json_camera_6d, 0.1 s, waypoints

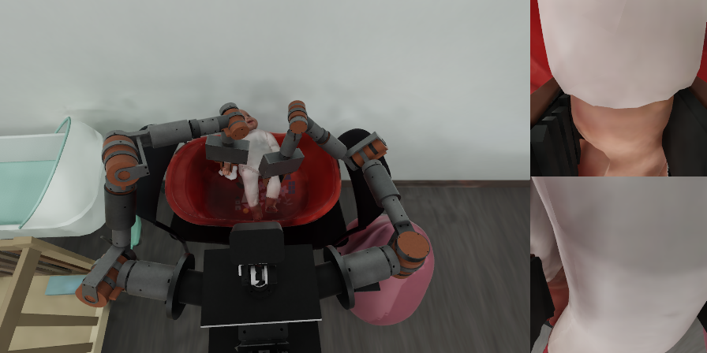R 31 14 1056, -24 59 77, 88 -19 43, 60. L -144 -35 1046, -14 55 83, 99 13 8, 26. Camera 1303, 0 -47 -88
{"right": {"position": [0.031, 0.014, 1.056], "rotation": [-0.405, -0.780, 0.477, 0.881, -0.194, 0.432], "gripper": 0.060}, "left": {"position": [-0.144, -0.035, 1.046], "rotation": [0.067, -0.827, 0.558, 0.988, 0.132, 0.077], "gripper": 0.026}}

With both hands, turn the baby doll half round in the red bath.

{"right": {"position": [0.045, 0.003, 1.064], "rotation": [-0.545, -0.714, 0.440, 0.813, -0.320, 0.487], "gripper": 0.020}, "left": {"position": [-0.134, -0.023, 1.040], "rotation": [-0.077, -0.821, 0.565, 0.990, 0.005, 0.142], "gripper": 0.000}}
